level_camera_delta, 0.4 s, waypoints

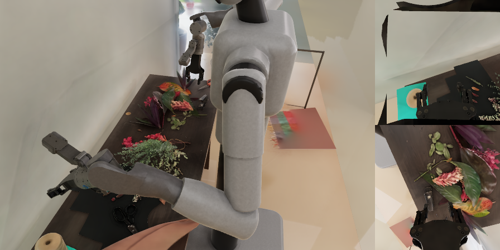R 32 687 1217, -8 99 -14, -90 -1 44, 49. L -353 618 518, -70 60 39, 48 -1 88, 72. Camera 848, 0 62 78, 100 0 0

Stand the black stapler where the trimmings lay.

R553555551502493498501
